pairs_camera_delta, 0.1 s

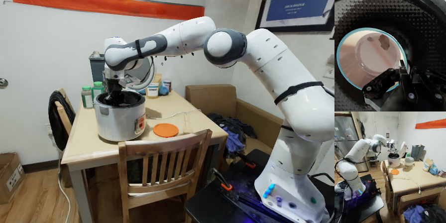R -266 -3 847, -8 94 35, -35 30 -89, 6. Camera 521, 6 -91 -41

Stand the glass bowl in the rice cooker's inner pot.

position x=-2 y=+6 z=+6 rotation rx=+0.5 ry=+0.3 rz=+0.8 grip=-6
